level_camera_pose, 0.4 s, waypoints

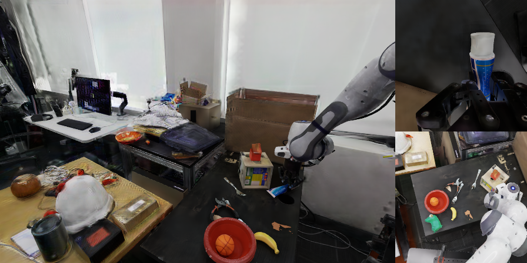R 444 622 773, -2 100 -2, 36 -1 -93, 25. Camera 653, 0 38 92, 100 0 0
R611656443498600498536499407025

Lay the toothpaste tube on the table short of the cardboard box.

R611658444501600500534500406025
